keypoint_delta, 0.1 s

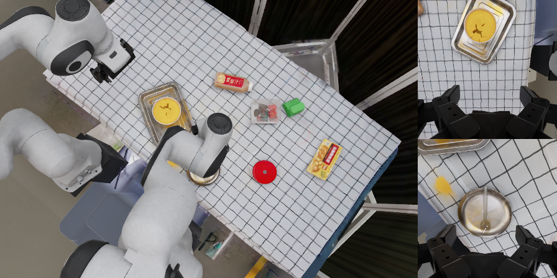R -10 1074 134, -11 98 -16, 94 16 30, 85. L -296 887 398, -1 100 1, -67 0 -75, 85. Camera 1202, 0 98 19, 100 0 0

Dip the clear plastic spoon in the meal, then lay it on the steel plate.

R493491501492495501491502501 L500500500
